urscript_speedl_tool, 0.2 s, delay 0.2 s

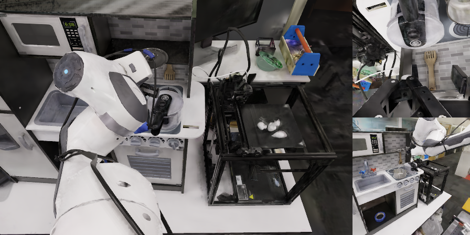R -86 519 544, 27 72 63, -92 0 39, 50. Camera 1249, 1 77 64, 100 -1 0

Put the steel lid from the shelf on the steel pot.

speedl(in_tool([-0.178, 0.120, 0.018, 0.14, -0.10, 0.19]), a=5)
rq_move(111)
